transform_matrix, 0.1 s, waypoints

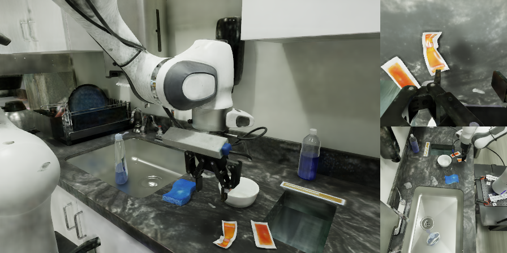R 333 -194 104, 0 0 -100, 7 100 0, 68. Camera -113 -431 422, 80 53 -28, 55 -84 -1
matrix: -0.997 0.072 0.001 0.333 0.072 0.997 0.001 -0.194 -0.001 0.001 -1.000 0.104; gripper: 0.068

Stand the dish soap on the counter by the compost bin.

matrix: -0.997 0.076 0.001 0.372 0.076 0.997 -0.002 -0.180 -0.001 -0.002 -1.000 0.114
